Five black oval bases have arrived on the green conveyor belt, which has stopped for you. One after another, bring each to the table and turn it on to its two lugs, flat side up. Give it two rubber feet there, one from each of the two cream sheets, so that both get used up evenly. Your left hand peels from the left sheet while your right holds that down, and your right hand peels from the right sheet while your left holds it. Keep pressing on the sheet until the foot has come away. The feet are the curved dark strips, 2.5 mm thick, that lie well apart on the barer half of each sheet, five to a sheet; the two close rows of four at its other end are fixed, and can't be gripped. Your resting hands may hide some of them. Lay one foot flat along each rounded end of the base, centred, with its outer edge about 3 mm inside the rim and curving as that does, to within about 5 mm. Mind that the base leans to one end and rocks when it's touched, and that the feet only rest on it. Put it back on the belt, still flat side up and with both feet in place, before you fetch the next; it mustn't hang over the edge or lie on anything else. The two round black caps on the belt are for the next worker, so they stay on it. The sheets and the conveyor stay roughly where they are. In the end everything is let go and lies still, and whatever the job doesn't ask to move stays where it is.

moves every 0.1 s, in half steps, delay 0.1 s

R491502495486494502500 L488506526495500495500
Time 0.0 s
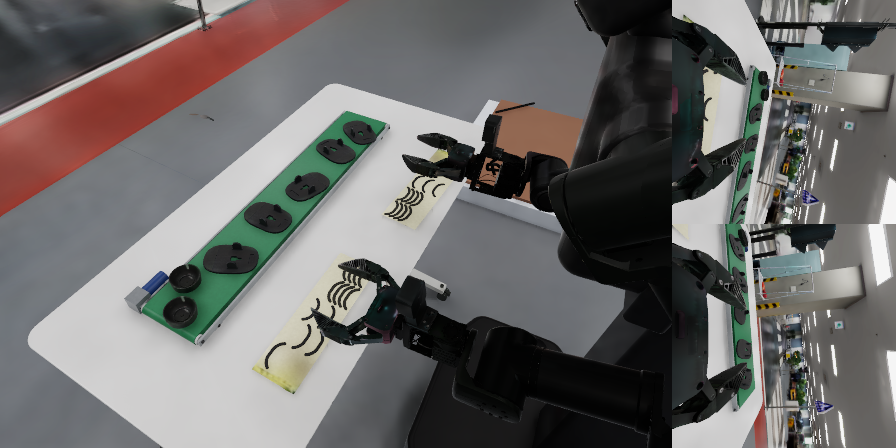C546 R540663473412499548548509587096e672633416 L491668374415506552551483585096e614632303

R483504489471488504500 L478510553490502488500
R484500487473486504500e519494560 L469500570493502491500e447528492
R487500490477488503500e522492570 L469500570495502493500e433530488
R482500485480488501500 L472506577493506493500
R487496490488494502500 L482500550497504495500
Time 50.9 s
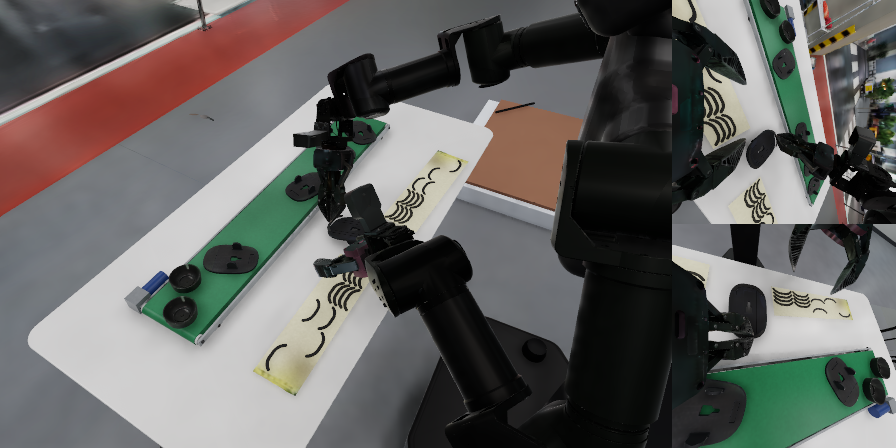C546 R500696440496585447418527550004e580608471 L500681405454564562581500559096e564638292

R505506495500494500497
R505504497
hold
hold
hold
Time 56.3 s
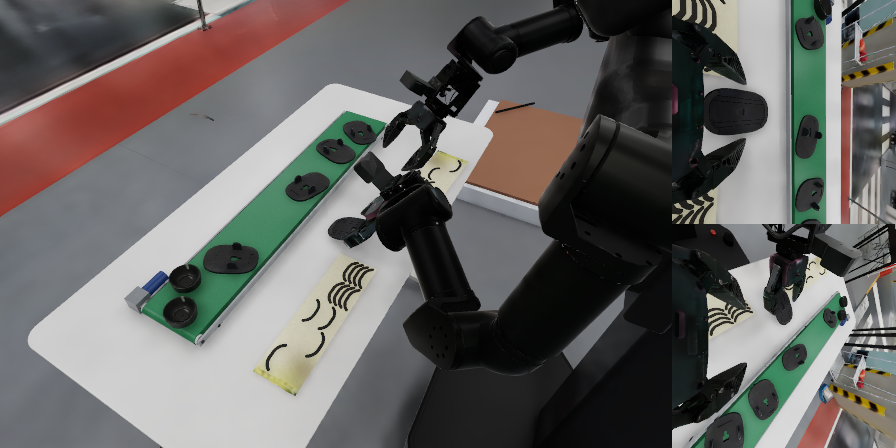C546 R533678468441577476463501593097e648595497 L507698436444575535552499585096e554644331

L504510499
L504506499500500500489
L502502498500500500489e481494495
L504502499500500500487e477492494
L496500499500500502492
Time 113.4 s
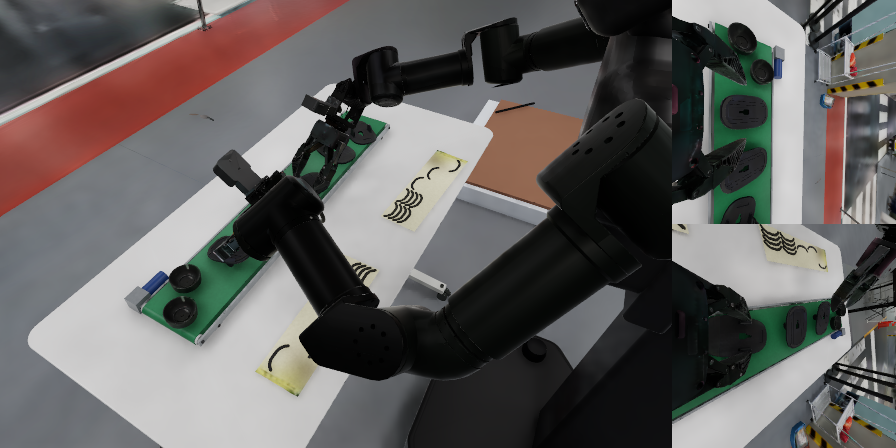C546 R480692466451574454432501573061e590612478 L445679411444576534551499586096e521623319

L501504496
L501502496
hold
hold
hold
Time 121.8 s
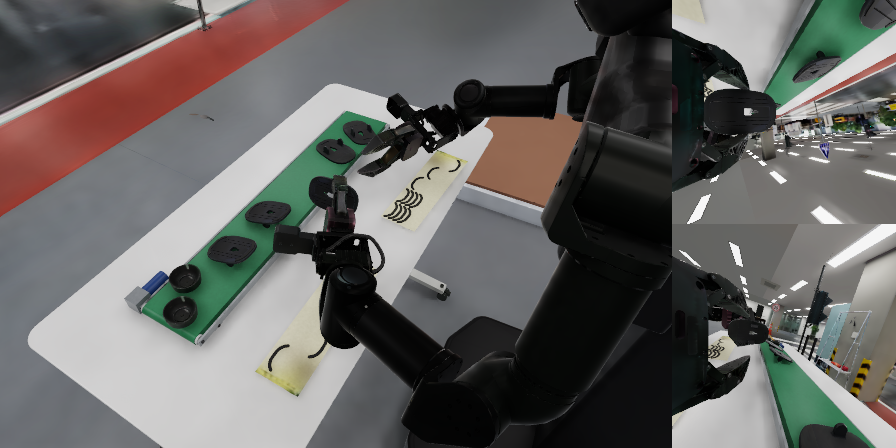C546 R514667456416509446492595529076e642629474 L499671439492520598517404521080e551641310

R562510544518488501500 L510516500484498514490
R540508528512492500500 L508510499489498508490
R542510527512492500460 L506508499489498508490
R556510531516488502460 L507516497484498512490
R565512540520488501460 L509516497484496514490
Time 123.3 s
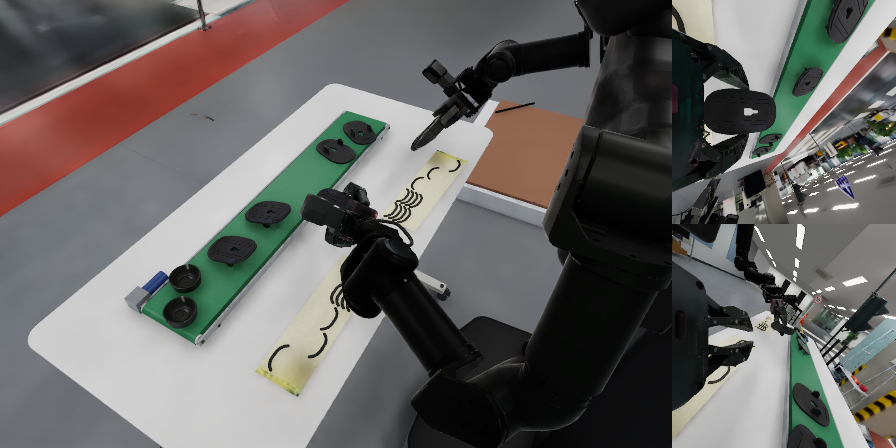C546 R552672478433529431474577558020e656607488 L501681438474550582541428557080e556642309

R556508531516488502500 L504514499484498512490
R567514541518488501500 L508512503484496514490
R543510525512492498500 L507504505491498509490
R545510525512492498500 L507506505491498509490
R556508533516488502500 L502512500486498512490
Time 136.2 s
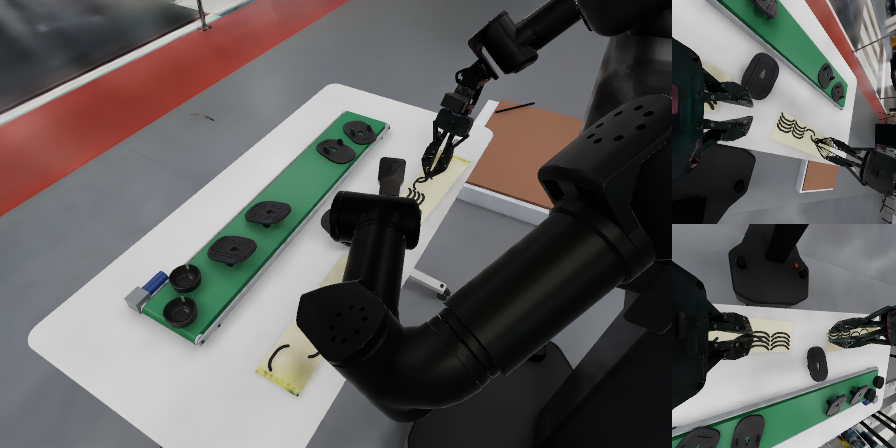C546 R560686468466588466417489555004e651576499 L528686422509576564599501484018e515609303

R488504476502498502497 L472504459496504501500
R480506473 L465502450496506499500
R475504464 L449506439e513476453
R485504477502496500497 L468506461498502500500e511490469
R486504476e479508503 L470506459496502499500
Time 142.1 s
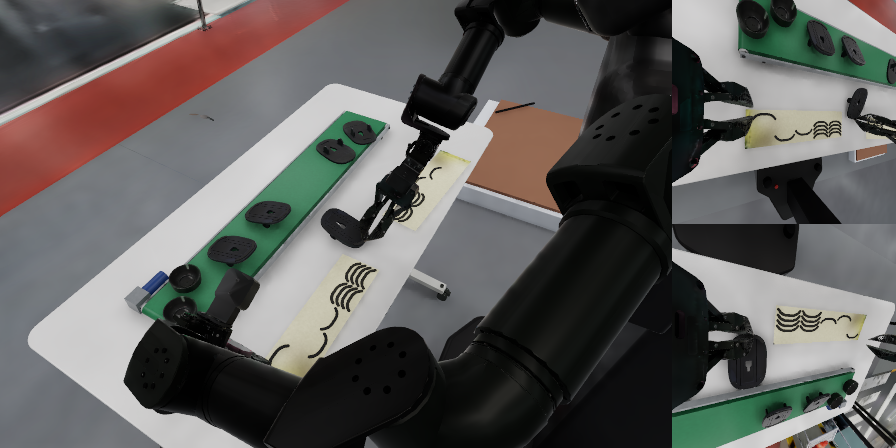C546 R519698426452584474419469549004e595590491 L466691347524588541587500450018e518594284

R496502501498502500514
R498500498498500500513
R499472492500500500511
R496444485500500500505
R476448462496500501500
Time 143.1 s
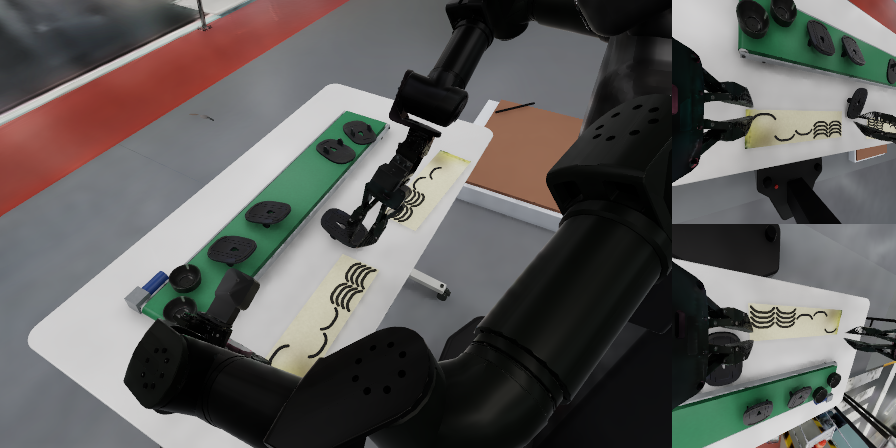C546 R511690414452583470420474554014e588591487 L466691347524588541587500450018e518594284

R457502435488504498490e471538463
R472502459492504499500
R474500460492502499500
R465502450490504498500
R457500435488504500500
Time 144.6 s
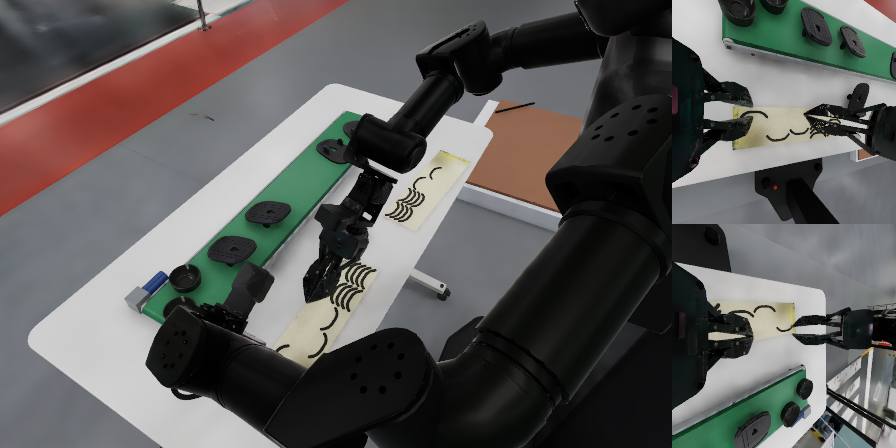C546 R487692378452574453424492565000e573608462 L471694353524588540586499449018e518595285

R494536487482506497500 L507516509
R497528495482508497500 L503512507
R499524504490506497500 L500512502
R499518504 L498512500
R498512500e507516493 L498512500
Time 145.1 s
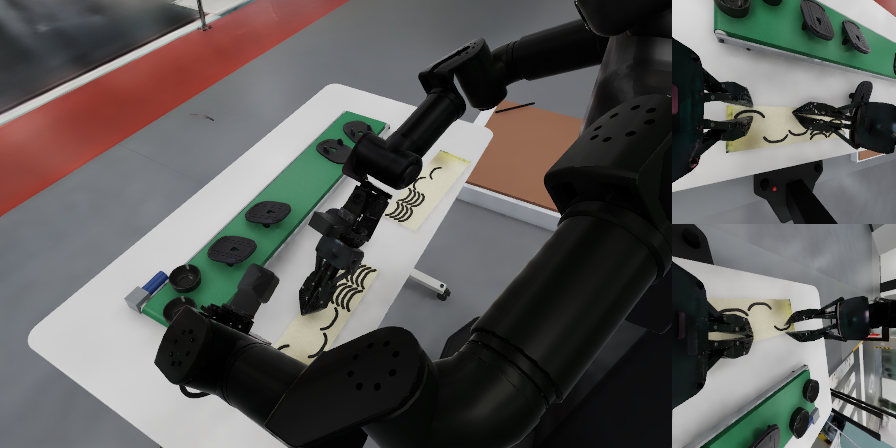C546 R485699375451569447427501569000e575614458 L472698354525588540586499449018e518597286

R502514498e509518491 L498512500
R503510496 L498506500502500500490
R504510501 L498504498500500500490
R506508503 L500504498500500500490
R506508503 L500504498500500500494
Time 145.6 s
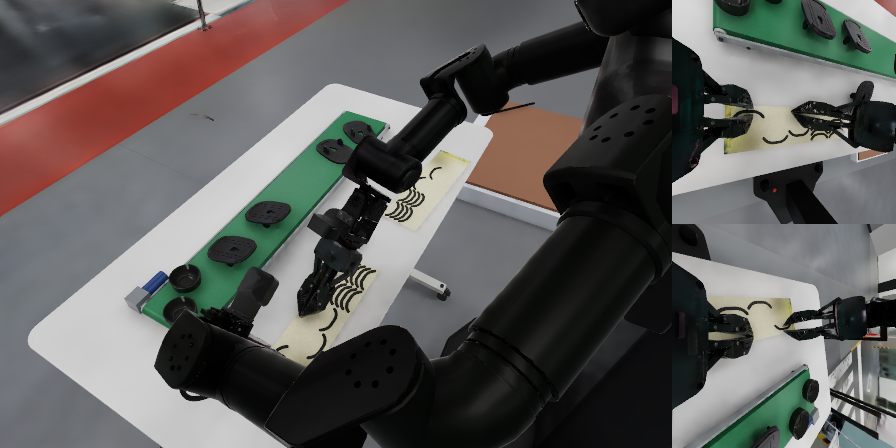C546 R484700375450569447428501569000e576616457 L472699354525588541586500449012e517598287

R506508503 L500504498500500500491
R506508503 L500504498500498500495
R506508503 L500500498
R506508503 L500496498
R506508503 L500488498
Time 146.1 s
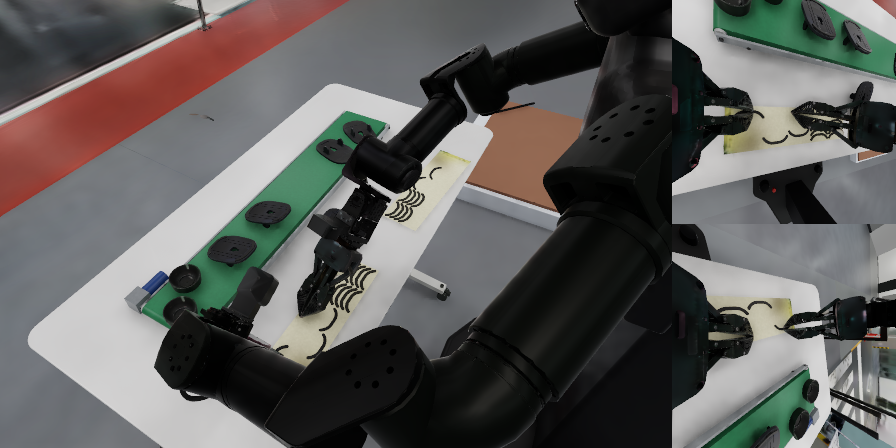C546 R484700375450569447427501569000e576616457 L472699354524588541586500449004e517598287

R506508503 L500478498
R506508503 L498468500
R506508503 L496464501
R506508503 L494462499
R506508503 L492462497
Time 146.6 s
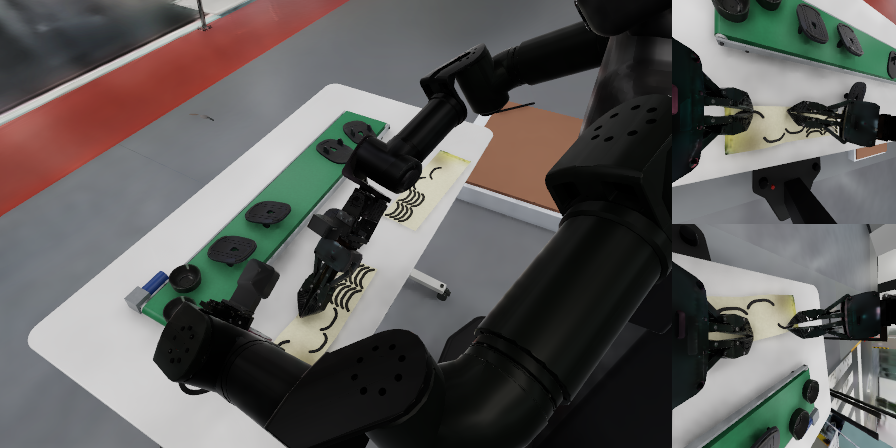C546 R484700375450569447427501569000e576616457 L473693355525588541586499449004e518595284

R506508503 L492470497
R492494511 L491468495
R479478517 L489462492
R477478519e497494504 L489472494
R481480507e502500500 L494486501
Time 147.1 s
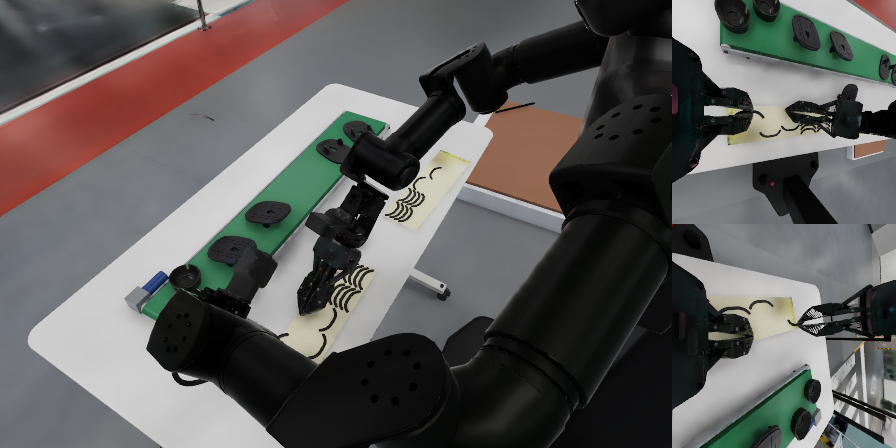C546 R484699377452570447427501568000e576615457 L473686354525588540586499449004e519592281

R490486497 L496494501
R493488495 L494496499
R492486497 L494496499
R490486497 L494496499
R492490497 L496496499
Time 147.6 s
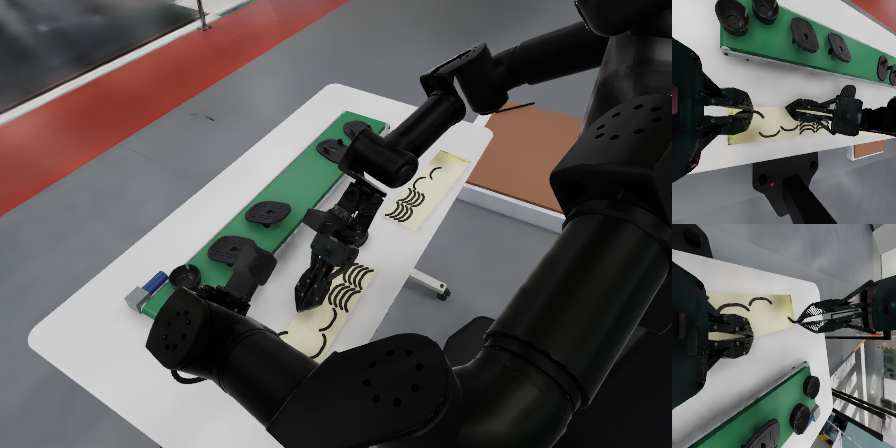C546 R483699377452570448427501569000e576616457 L473686354525588541586499449004e519591281

R494492499 L496498499
R496494499
R498496498
hold
hold
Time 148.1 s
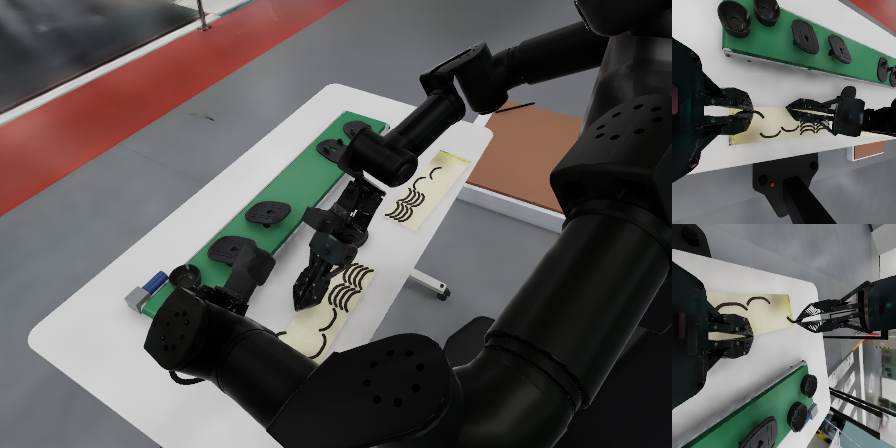C546 R482697377451569447427501569000e576615458 L472685354524588541586500450004e519591281

hold
R500470502500506502500 L506492515502502502497
R501440504500514502500 L510484530503502505497
R512438528500514502500 L515486547503500507497
R525452546500510502500 L518492555
R531468563500512500500 L523494562501502504497
R531478561500512500500 L524496568503502505497
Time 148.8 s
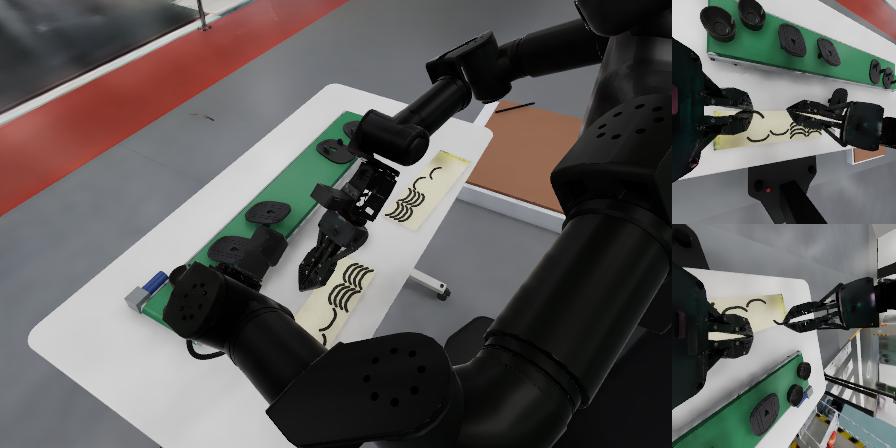C546 R485686383445569453435500576000e581614466 L475683364521588542586503449004e518591282

R535492564500510500500 L526496571503502505497
R539502565498510500500e560510544 L525496573
R526502542498508500500e542512527 L517498547502502502497
R526502542500508500500 L517498547503502505497
R533500552500508500500 L518500555
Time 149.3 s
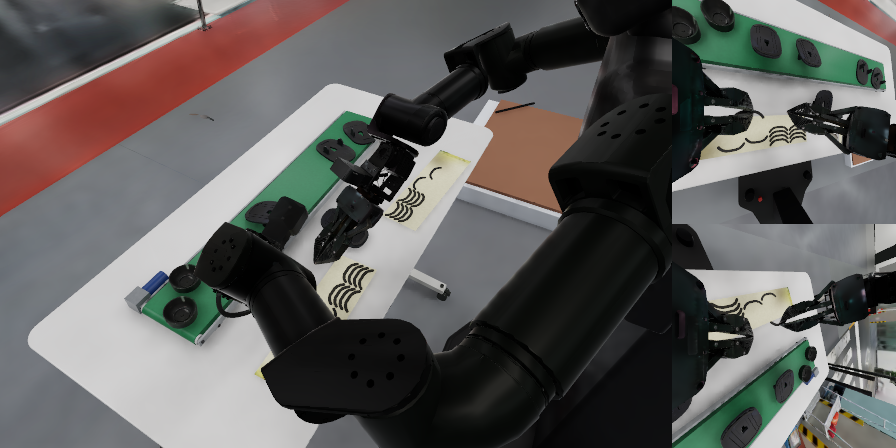C546 R492683397440568457442500581000e592614477 L480682379519588544586507449004e516594286

R538504571500512500500 L529496575504502503497
R526502542500508500500 L517496547e497522520
R528502541498506498540 L517498545501500504497e497522520
R533500552498508500540 L522502556
R537504573500512500540 L533498574504504503497
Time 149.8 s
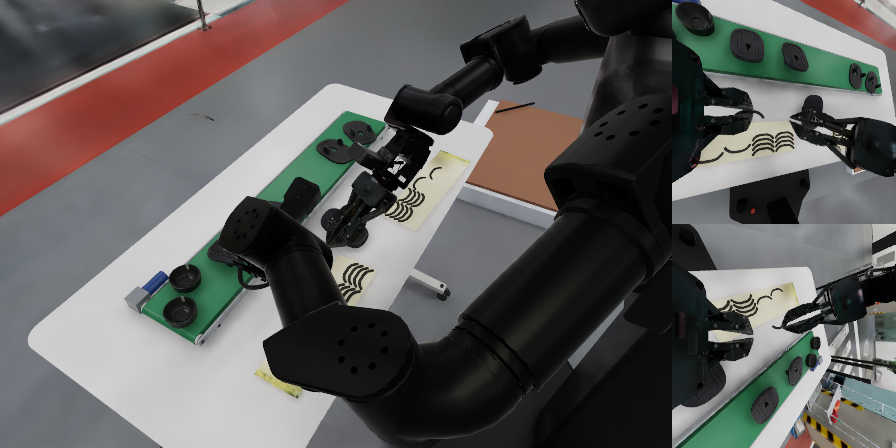C546 R499683410437567462448500585016e602612484 L484682393516588545586511449004e514598292

R526504542500508500540 L517498547
R526502542500508500540 L517500545
R532498554500510500540 L518500555501500504497
R538502571500512498535e564492520 L526498571503500505497
R526502542498506500523e543498511 L520500543
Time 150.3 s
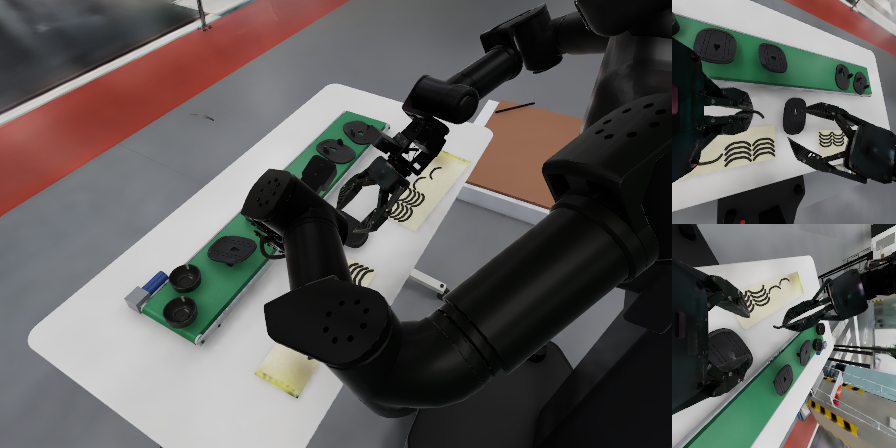C546 R505682423434567467455499589074e613609490 L489681406514587547585514449004e512601300

R526504540498508500512 L519500545502502502497
R532502554500510500500 L517500557501500504497
R540504569500512498500 L528498571501502504497
R538502567500514500500 L524500568503502507497e502528555
R538502567500516500500 L522500568503500507497e504528553
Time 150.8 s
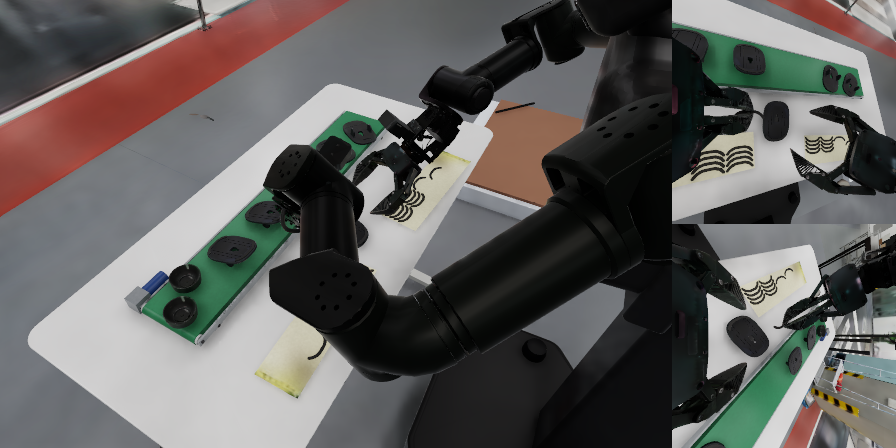C546 R512682436431566472462500593097e625606494 L494680421512587549584517449004e510605311

R526504538500510498500 L520504540
R521502532500510500500 L513502532502500502497
R521500534498514502500 L509504536503500505497
R526506540500518498500 L516504541503502507497
R523504532500518498500 L512510530503500507497
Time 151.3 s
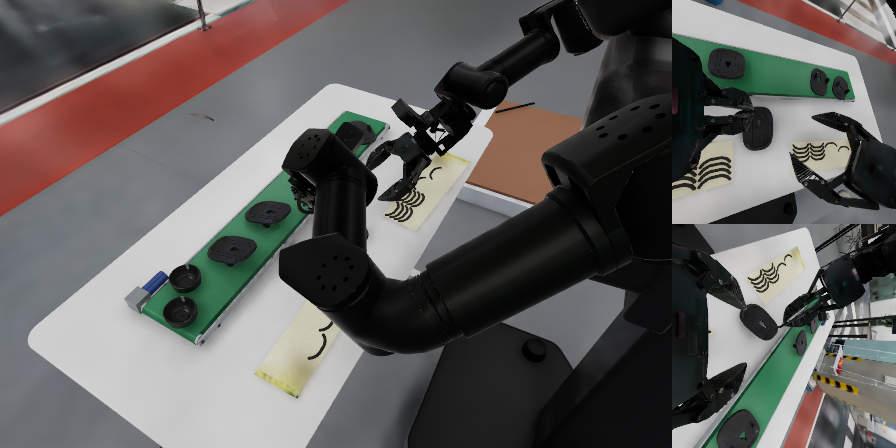C546 R519681449427565482475499597097e635602496 L498679435508585551583524449004e510609321

R517500523498516502500e525502496 L507514523503500507497
R517504523498516500500 L503520517501500504497
R515506519498518500500 L504522511501500504497
R512502516500518500500 L503520507503500507497
R514504512500516500500 L504520503
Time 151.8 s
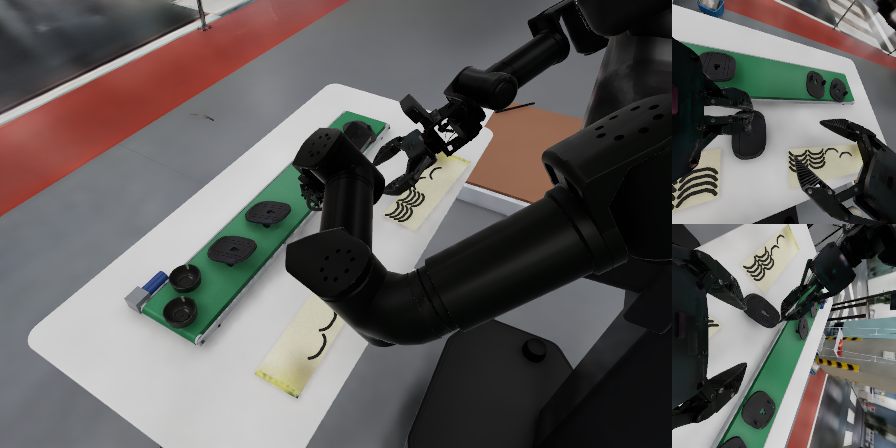C546 R521681455424565492489500599097e640602496 L498682440503584554581529450004e511612325

R510502512498514502500 L504520503
R511506508498510500500 L500516502
R511504510500510498500 L500516500
R510502512500512500500 L500518500
R507502507500510500500 L502516498
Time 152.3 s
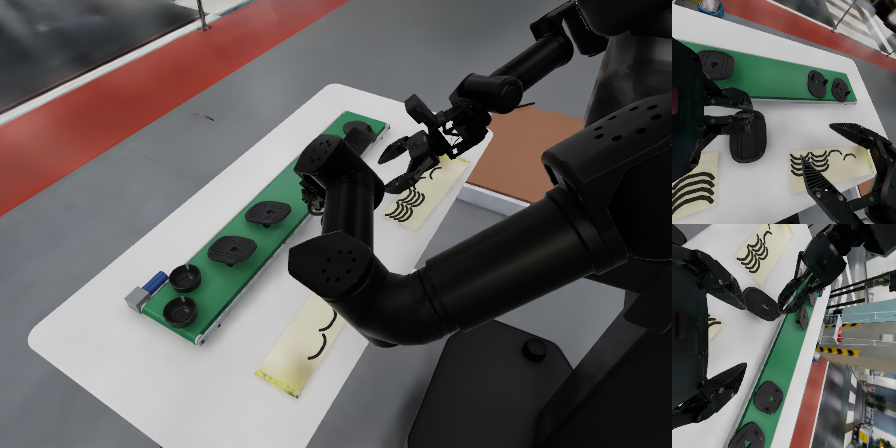C546 R523681459423564502503500600097e641602495 L498685441502584555581531450004e512613325

R508506503 L502512498
R502502498 L504506499
R502502498 L504506499
R502502498 L504506499
R502504498 L502506498
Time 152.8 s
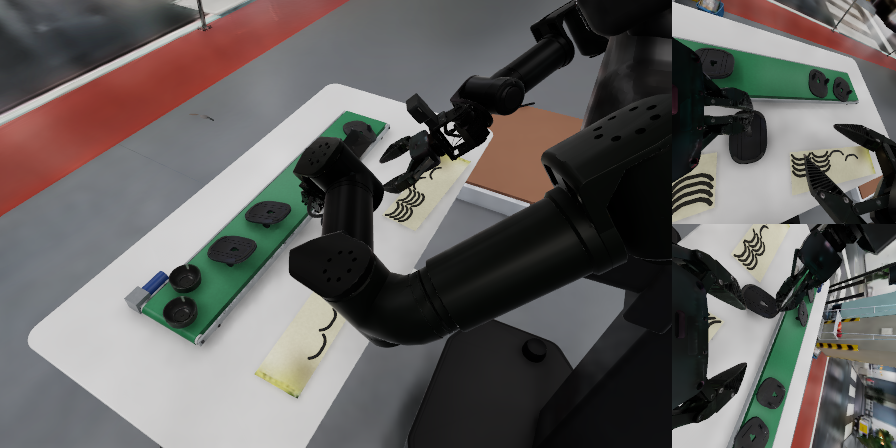C546 R524681459423564505506500600097e642603495 L498686441502584555581531450004e513613326

R502504498 L502504498
hold
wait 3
R493504491500504500500 L500502500
R487506482498508500500 L498504502
R482508473498508500500 L496506501
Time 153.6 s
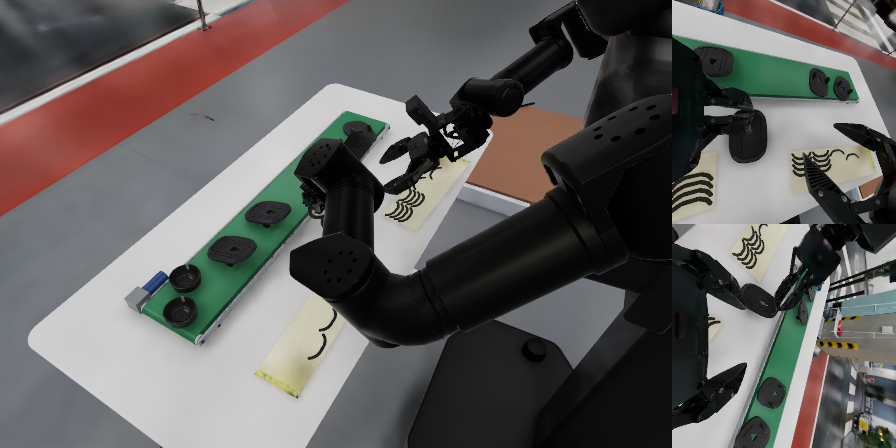C546 R523682458423564506508500600097e640604494 L498687441502584554581531450004e513614326

R481508477500508500500 L496508501500498500497
R482508473498510500500 L498506500500498500514
R482508473498510498500 L500502500500498500513
R482508473498508498500 L499474492500498500511
R480506475500508500500 L502446484
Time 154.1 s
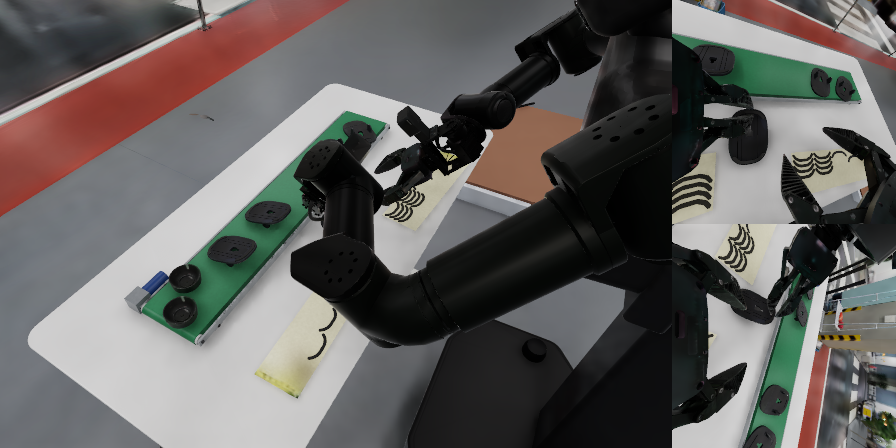C546 R519684452425565512517500599097e634612491 L498688441501584554581531450013e513614325

R481504481500508500500 L492446460503494496500
R485506479498506500500 L485464441503488494500
R488506484500506500500 L481480426503484494500
R493504491 L492488458503492496500
R492504489498504500500 L489492456503490496500
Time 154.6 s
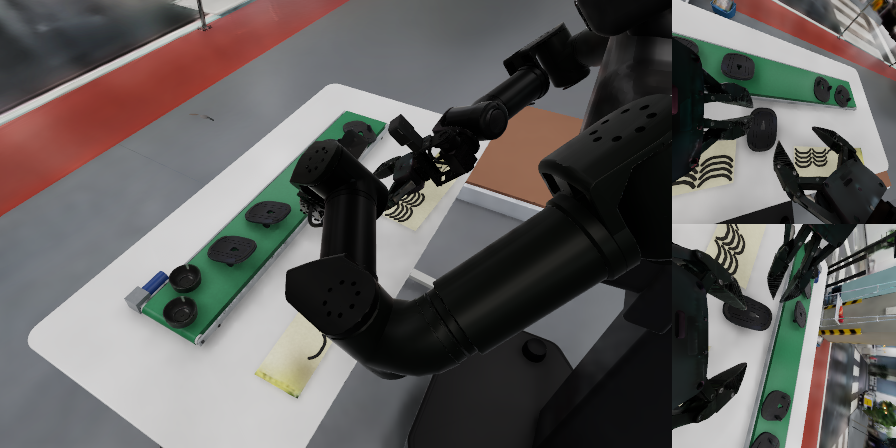C546 R515685448426565517523500597097e628618487 L496679430500583556585529457016e512611314

R488504488500508500500 L489492442503486492500
R487504482498506500500 L480494432501484492500
R485506479498508500500 L483494437503484492540
R483508481500510500500 L484492435505480491540
R480506473498508500500 L485494441504478488540
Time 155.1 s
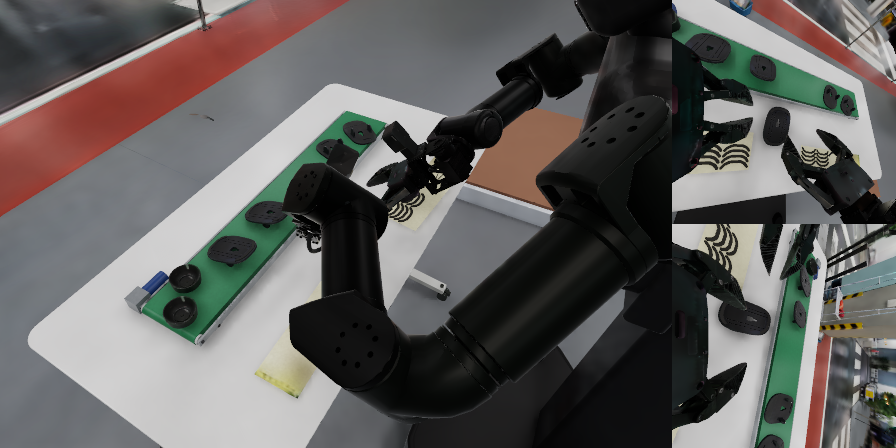C546 R513686445428566521528500596097e624622483 L494678417499582558591524467024e516609301

R481508477500510500500 L487494451503478490540
R481508479500510500500e479530464 L490494462505478491540e526506465
R483510477498510500500 L489496464503478490531e525508469
R488510484498510500500 L492498472504478488518
R490508486500510500500 L491496476506478489507
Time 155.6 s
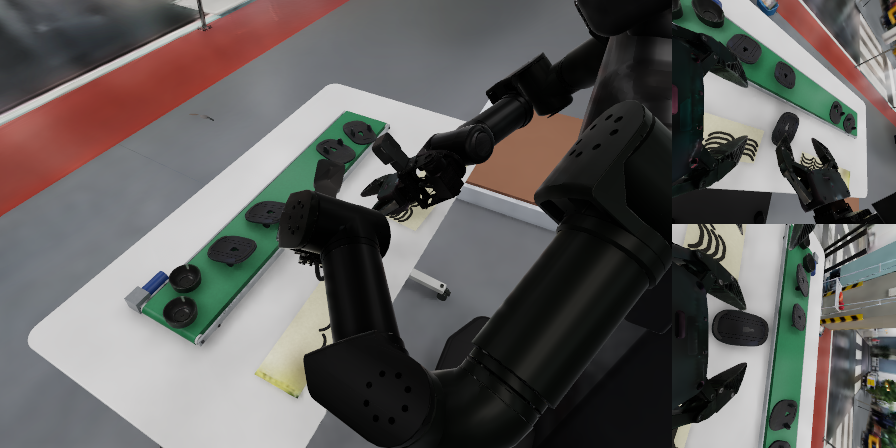C546 R508688438430566527537501593097e618629475 L491677405495579561598515488092e522609290

R490508488500510500500 L491498478505478491500
R490508486498510500500 L491498478503478490500
R495506495500506500500 L496498487501488494500
R494506497500506500500 L494496489503490494500
R494508497500508498500 L494496487503484492500
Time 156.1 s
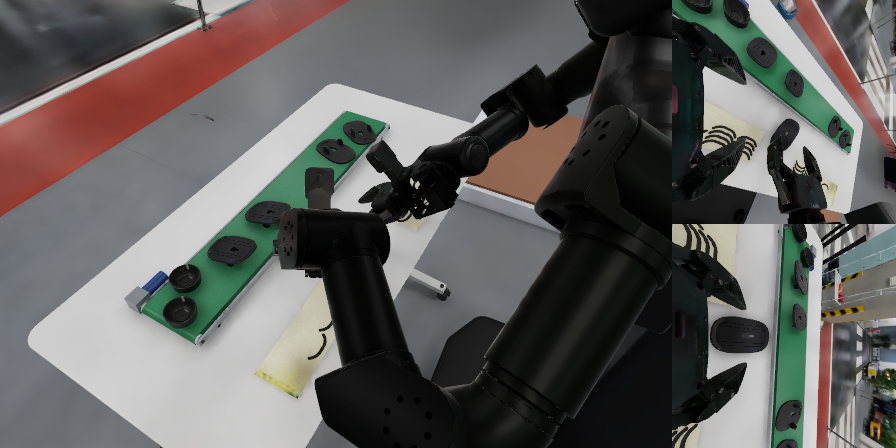C546 R506690436432566533544501590097e615633469 L490676401492578563600507504096e525611286

R495506493 L494498485503486494500
R496508497498506500500 L496498487503486494500
R498514502500508500500e504516474 L494498485503482492500
R498510500500506500500e506516475 L494498487501488494500
R502508498 L499498496
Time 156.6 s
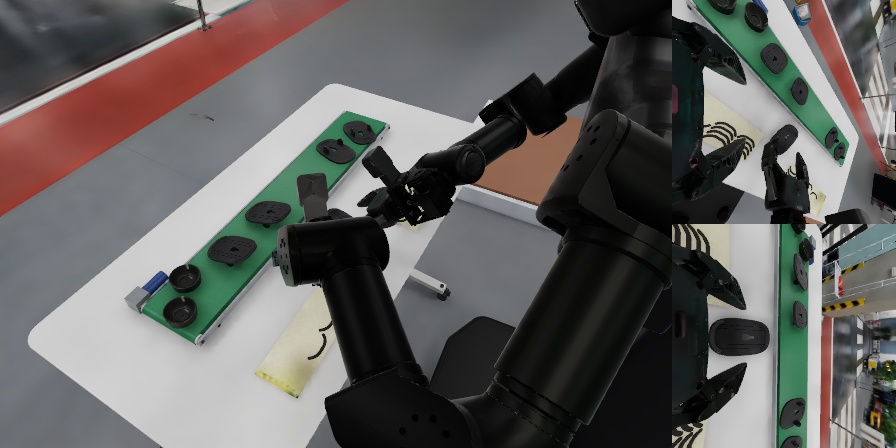C546 R505692435434566536548500588097e613635465 L489676398488577563598501517096e528611284

hold
hold
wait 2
R497508504
R497518506500502500500
R497522506
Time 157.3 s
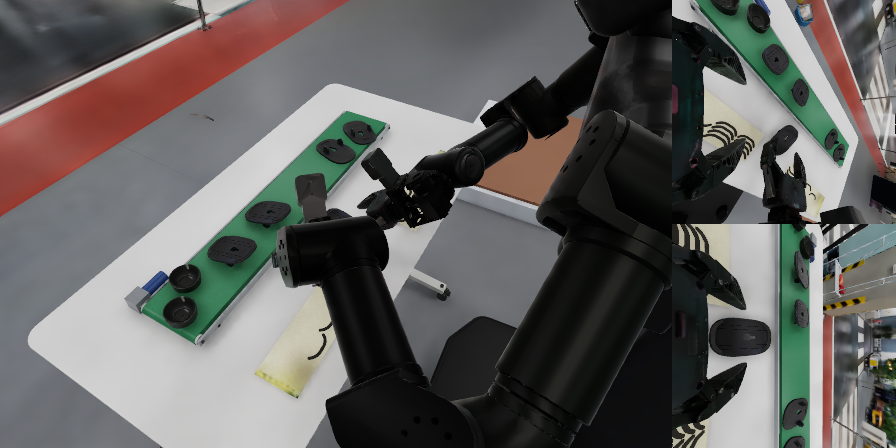C546 R505694436435567537550501587097e614636463 L489676397488577563598500519096e528612284

R498520502500504500500
R498518502
R498518500
R498512500
R498510500
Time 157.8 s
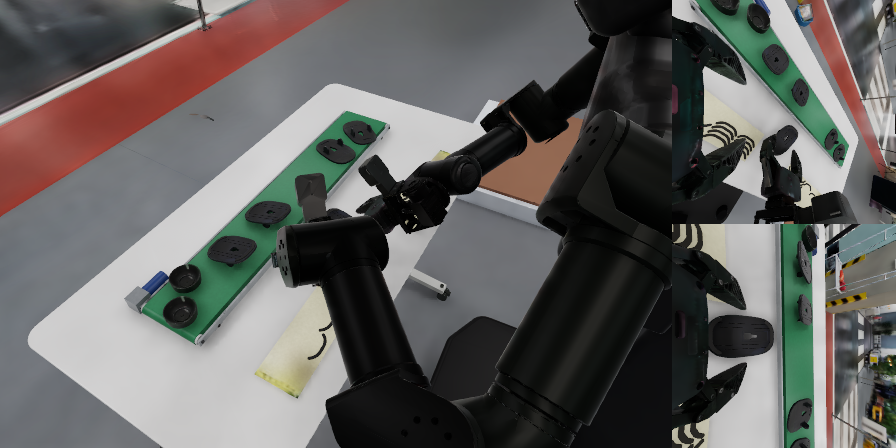C546 R504698437436567538552500586097e614637461 L489676397488577563598500519096e528612284

R496514499e508508489
R498512502e508508489
R502508500498500500489
R500500500500500500489
R502500502500500500487
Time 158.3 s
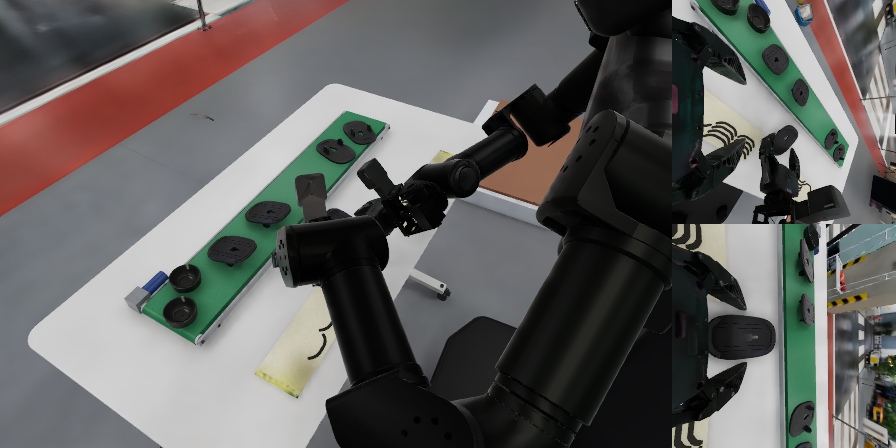C546 R503700436436567538551501586095e614638459 L489676397488577563598500519096e528612284

R500500500500500500492
R500500500500500500493
R500500500500500500495
R500500500500500500488
R500500500500500500489
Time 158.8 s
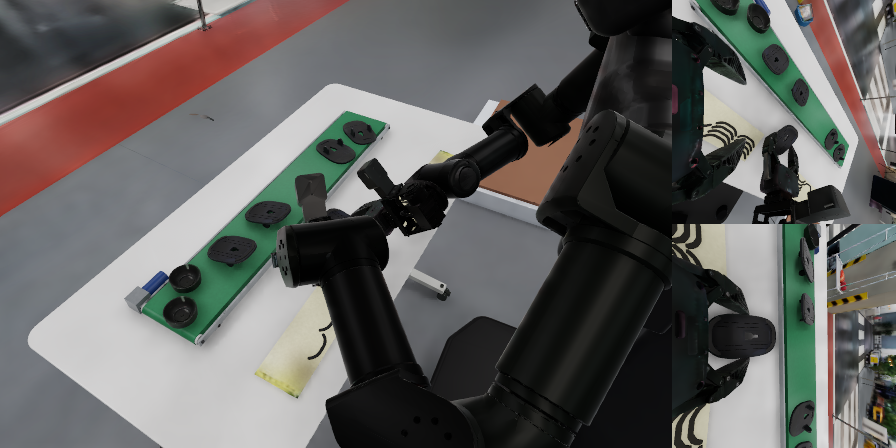C546 R503700437436567538552501586080e614638459 L489676397488577563598500519096e529612284

R500500500500500500490
R500500500500500500490
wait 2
R500492500498500498490 L498498502506484501500
R500484500497500493490 L497496504512470504500
R500470500494500489490 L503496505514466504500
R496458501490500486490 L504496503514466504500
